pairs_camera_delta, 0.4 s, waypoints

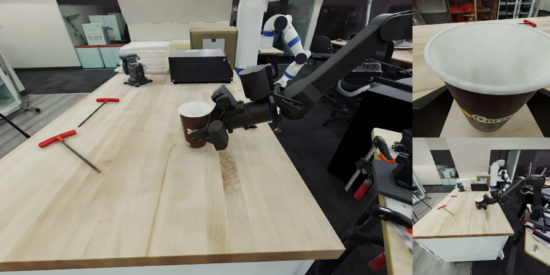R -23 -29 502, -91 20 37, 21 -55 81, 74. Camera 334, -1 -83 -56

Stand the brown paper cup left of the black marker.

position x=-3 y=+9 z=-1 rotation rx=-0.2 ry=-0.4 rz=-0.4 grip=+1
